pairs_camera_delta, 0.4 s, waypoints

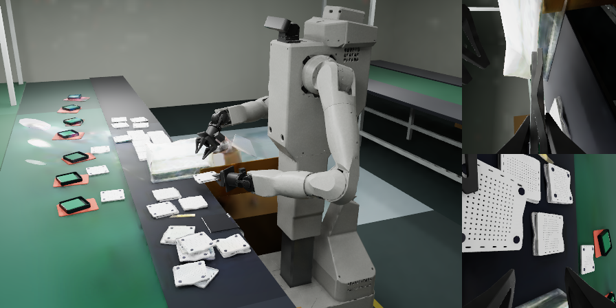R -140 2 2089, -41 82 -40, -69 -57 -45, 44. L -71 103 2041, -76 -7 64, 12 96 25, 13. Camera 876, 0 -94 -34

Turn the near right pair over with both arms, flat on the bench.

R: position x=+37 y=-13 z=+0 rotation rx=-11.7 ry=-5.8 rz=+5.3 grip=+2 | L: position x=-4 y=-35 z=-62 rotation rx=-5.3 ry=+7.0 rz=-3.9 grip=-13
